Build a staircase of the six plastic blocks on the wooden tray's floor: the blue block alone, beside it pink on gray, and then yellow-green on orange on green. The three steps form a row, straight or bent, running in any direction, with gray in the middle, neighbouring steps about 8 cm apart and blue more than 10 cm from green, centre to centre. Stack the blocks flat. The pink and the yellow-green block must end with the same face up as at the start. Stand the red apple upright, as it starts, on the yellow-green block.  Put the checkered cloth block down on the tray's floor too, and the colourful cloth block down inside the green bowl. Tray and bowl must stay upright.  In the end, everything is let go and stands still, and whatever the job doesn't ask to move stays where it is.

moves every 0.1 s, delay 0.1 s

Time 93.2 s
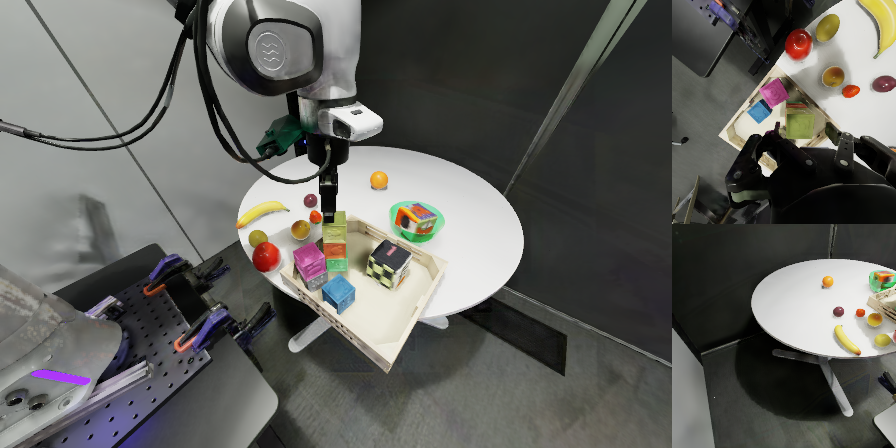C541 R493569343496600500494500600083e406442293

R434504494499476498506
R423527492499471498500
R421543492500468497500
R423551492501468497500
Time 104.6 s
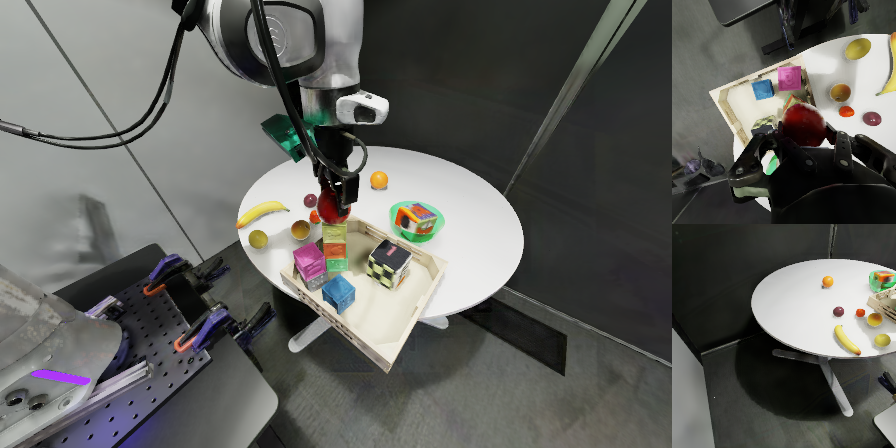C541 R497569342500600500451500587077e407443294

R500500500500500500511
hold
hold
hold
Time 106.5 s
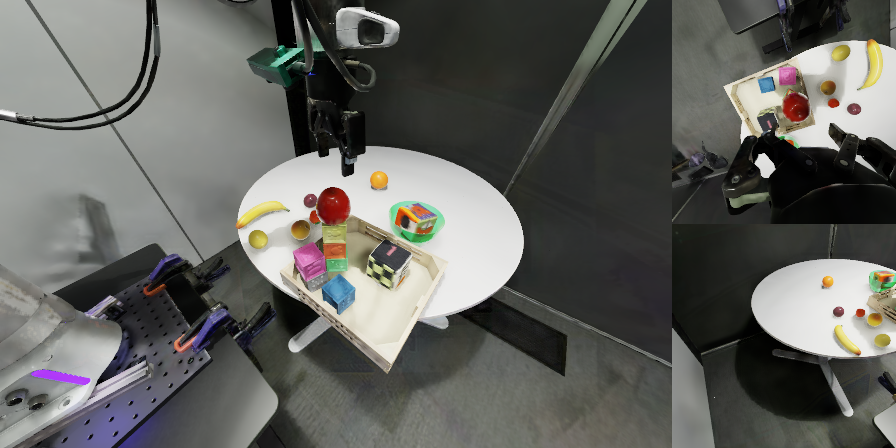C541 R498545344501600502450499587089e399440288

R496504495
R496505495498501502500
R497504495
R497502496
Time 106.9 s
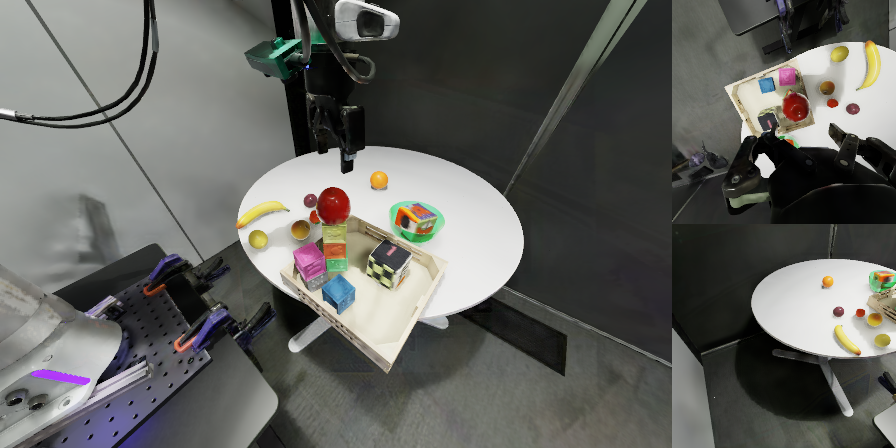C541 R498546343501600502450499587089e398440287

R497501496
R497501496
R497500496
R498500497
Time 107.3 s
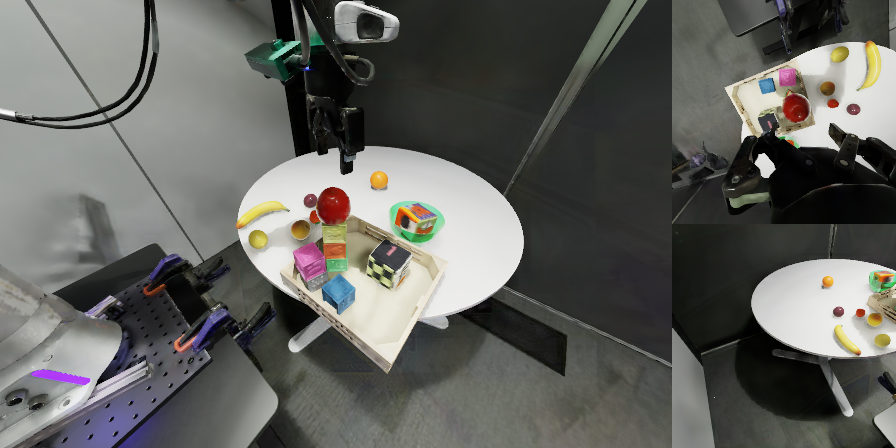C541 R498547343500600501451499587089e399440287

R498499498
R499499498
hold
hold
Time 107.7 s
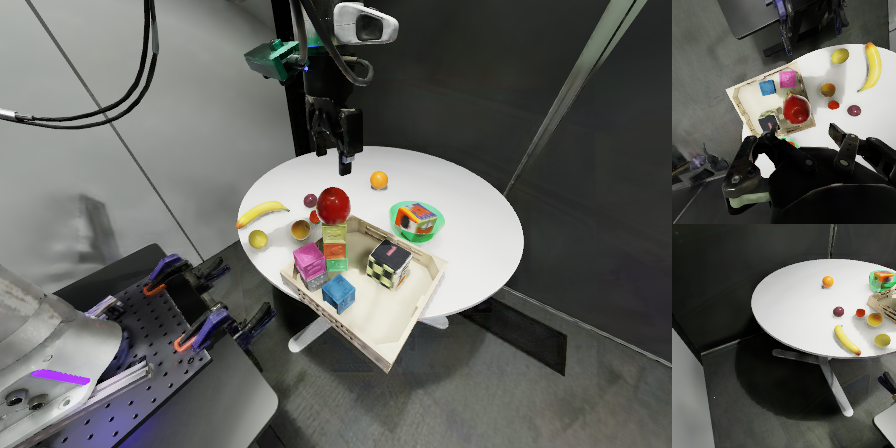C541 R497547342500600500451500587089e399440287

hold
hold
hold
hold
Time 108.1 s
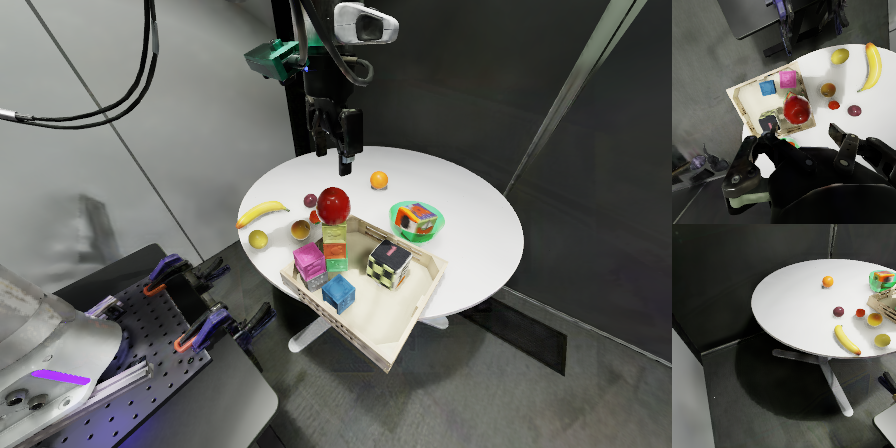C541 R497547342500600500451500587089e399440287

hold
hold
hold
hold
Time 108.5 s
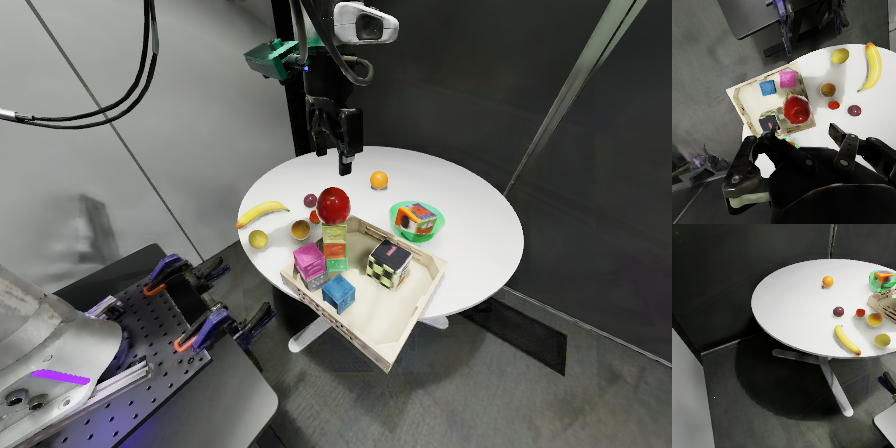C541 R497547342500600500451500587089e398440287

hold
hold
hold
hold
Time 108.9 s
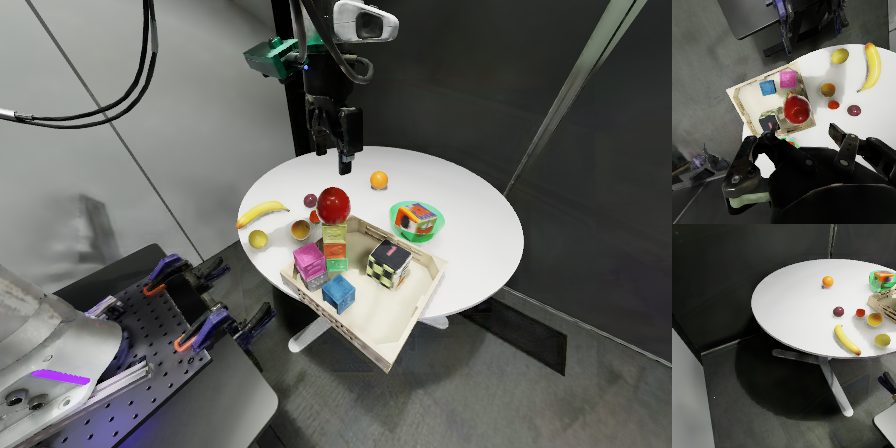C541 R497547342500600500451500587089e398440287

done
